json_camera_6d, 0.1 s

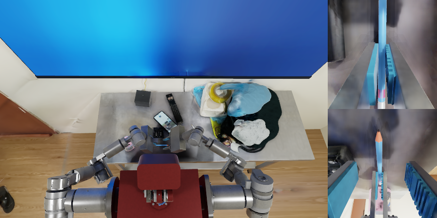R 10 221 1298, -58 36 73, 1 90 -44, 50. L -62 229 1322, 32 41 86, 1 90 -44, 7. Camera 1311, 1 -44 -90
{"right": {"position": [0.010, 0.221, 1.298], "rotation": [0.813, 0.245, 0.529, 0.012, 0.900, -0.435], "gripper": 0.050}, "left": {"position": [-0.062, 0.229, 1.322], "rotation": [0.948, -0.150, -0.279, 0.014, 0.899, -0.437], "gripper": 0.007}}

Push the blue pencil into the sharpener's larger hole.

{"right": {"position": [0.010, 0.221, 1.298], "rotation": [0.813, 0.244, 0.529, 0.012, 0.900, -0.435], "gripper": 0.050}, "left": {"position": [-0.062, 0.226, 1.315], "rotation": [0.947, -0.151, -0.282, 0.015, 0.902, -0.432], "gripper": 0.002}}
